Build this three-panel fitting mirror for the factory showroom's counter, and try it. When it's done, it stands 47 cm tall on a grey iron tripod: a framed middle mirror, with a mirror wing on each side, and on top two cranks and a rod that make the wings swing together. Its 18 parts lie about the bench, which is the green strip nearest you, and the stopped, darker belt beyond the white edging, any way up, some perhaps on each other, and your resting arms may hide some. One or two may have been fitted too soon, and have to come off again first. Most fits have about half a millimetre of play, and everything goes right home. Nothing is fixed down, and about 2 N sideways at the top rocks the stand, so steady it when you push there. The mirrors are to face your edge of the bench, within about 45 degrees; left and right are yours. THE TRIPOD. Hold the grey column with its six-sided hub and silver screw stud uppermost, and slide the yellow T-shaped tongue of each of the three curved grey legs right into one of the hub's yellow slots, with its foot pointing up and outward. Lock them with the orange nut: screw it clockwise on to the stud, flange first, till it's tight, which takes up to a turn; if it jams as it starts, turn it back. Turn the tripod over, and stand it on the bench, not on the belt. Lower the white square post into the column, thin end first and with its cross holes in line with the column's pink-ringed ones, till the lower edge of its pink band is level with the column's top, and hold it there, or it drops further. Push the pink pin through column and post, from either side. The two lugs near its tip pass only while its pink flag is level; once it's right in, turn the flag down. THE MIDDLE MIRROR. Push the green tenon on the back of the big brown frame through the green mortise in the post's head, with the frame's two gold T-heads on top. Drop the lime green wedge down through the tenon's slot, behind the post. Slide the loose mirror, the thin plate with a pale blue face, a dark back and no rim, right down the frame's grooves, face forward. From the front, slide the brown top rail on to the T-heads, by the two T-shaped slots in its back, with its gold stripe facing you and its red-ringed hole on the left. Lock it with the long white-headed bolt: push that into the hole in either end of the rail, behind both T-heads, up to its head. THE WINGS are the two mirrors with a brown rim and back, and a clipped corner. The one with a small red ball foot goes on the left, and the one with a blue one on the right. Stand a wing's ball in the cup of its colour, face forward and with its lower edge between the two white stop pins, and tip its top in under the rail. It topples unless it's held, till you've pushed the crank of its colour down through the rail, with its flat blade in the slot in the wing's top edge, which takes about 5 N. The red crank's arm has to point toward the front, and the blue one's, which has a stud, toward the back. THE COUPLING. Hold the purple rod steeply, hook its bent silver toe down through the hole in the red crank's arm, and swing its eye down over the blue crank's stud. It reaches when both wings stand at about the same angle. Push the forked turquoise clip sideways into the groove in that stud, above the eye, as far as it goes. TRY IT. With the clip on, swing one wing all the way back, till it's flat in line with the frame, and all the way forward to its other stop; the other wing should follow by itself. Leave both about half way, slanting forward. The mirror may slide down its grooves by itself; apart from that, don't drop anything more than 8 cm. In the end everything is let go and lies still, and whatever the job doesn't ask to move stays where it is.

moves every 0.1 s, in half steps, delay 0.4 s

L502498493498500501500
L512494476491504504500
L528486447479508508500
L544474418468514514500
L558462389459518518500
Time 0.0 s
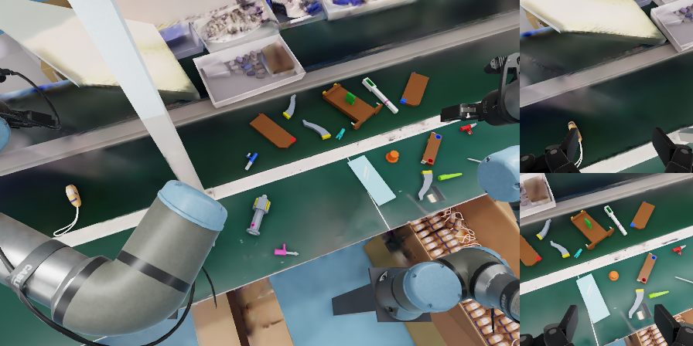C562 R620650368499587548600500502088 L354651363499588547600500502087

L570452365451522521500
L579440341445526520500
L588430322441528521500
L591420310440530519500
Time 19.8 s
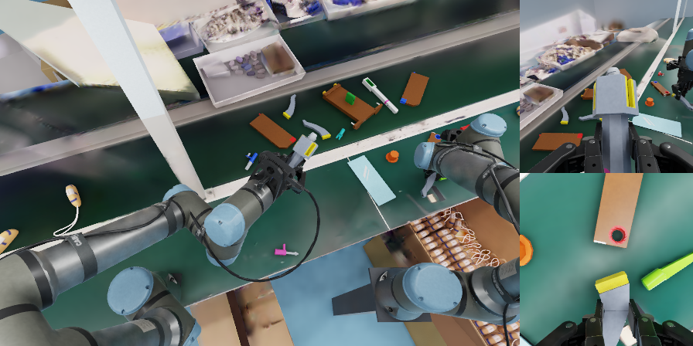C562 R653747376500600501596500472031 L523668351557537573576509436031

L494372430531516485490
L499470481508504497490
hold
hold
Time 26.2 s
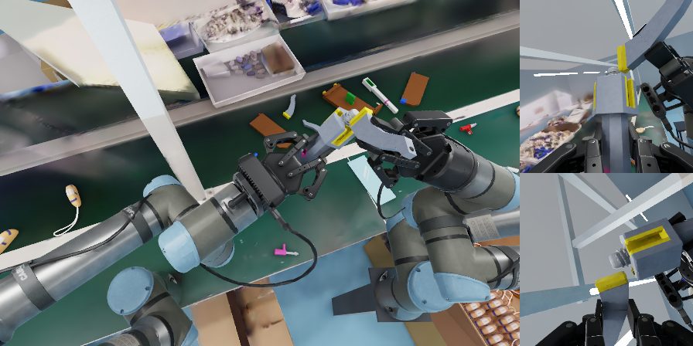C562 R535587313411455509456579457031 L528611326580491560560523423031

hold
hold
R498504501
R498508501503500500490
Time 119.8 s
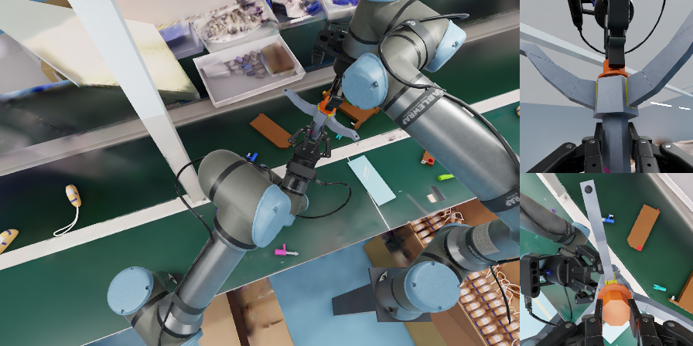C562 R542654383486599504544503590032 L540672386536446576593513465032

R498504497485592503490
R499504498485594503490
R499504498486594505490
R499504498486594505490
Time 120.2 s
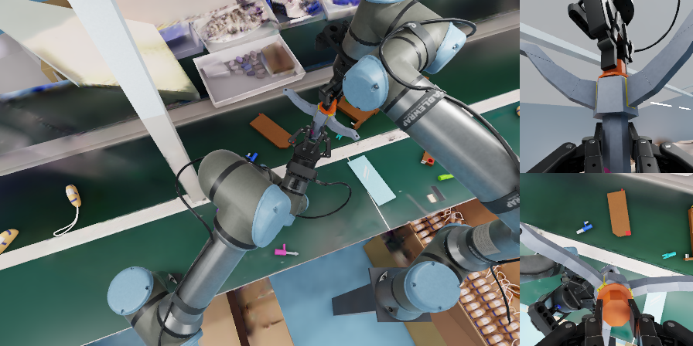C562 R542654383486599504586510550032 L540672386536446576593513465032

R496504498488592504490
R496502498487592502490
R499502498491558501490
R499502498496526501490
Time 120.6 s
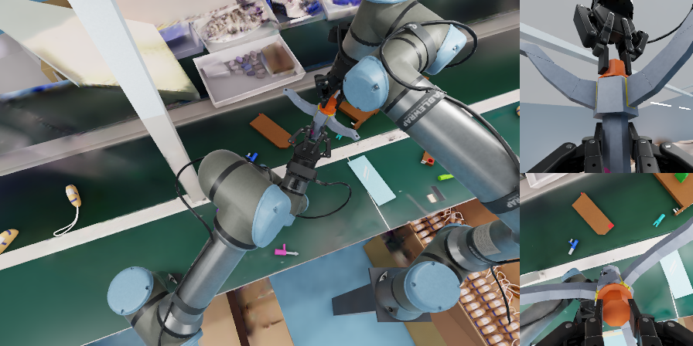C562 R542654383486599504599515493032 L540672386536446576593513465032

hold
hold
hold
R499502498496516501490
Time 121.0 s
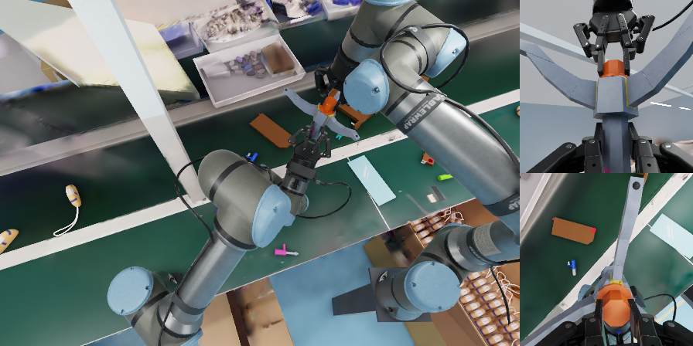C562 R542655383486599505588514454032 L540672386536446576593513465032

R500502500494532502490
R500502500491546501490
R500502500492546503490
R497502500490562503490
R497502500488578504490
R498502501485590503490
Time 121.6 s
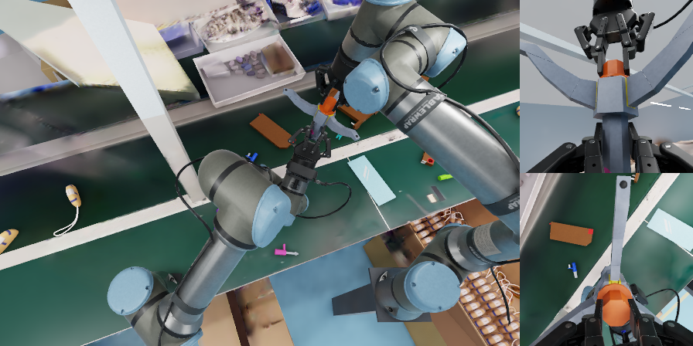C562 R542655383486599504579514440032 L540672386536446576593513465031

R498502501487590502490
R498502501487590502490
R498502501487590502490
R500502500491558501490
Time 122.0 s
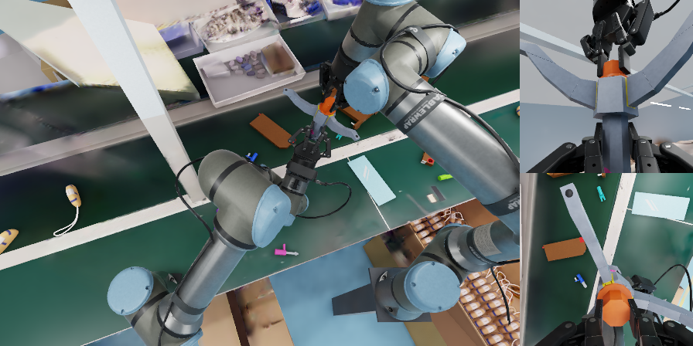C562 R541655383486599503545510411032 L540672386536446576593513465031

R500500500496524501490
hold
hold
R500500500496530501490
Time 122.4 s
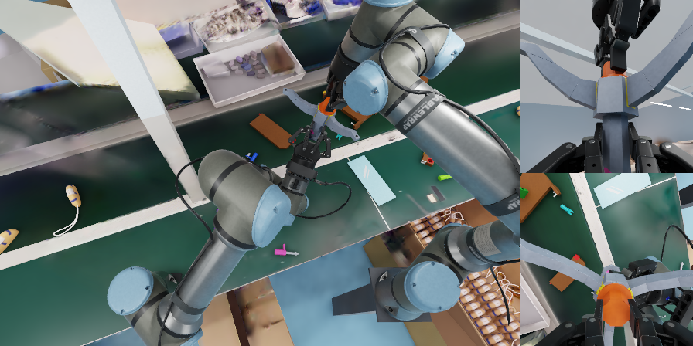C562 R541655383486599503493502400032 L540672386536446576593513465031

R500500500491560501490
R500500500494554502490
R500500500498522501490
hold
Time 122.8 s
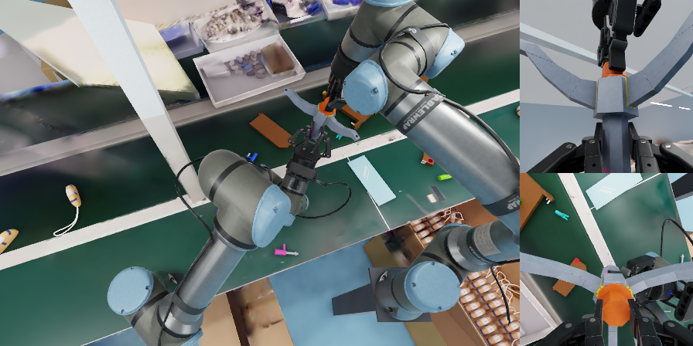C562 R541655383486599503491502400032 L540672386536446576593513465031

hold
hold
R500500500496530501490
R500500500491560501490
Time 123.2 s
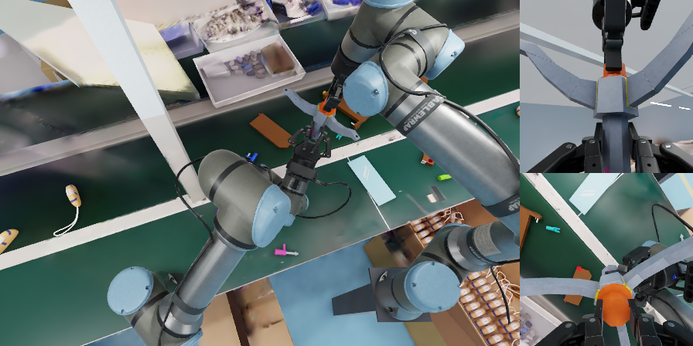C562 R541655383486599504468499405032 L540672386536446576593513465031

R500500500491552501490
R500500500496522501490
hold
hold
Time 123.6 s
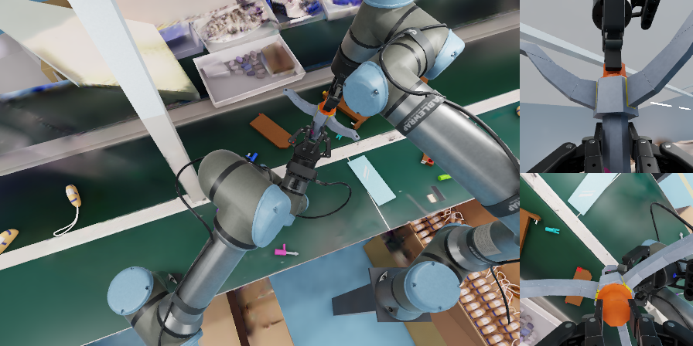C562 R541655383486599503453496412032 L540672386536446576593513465031

hold
R500500500496530501490
R500500500491560501490
R500500500493554500490
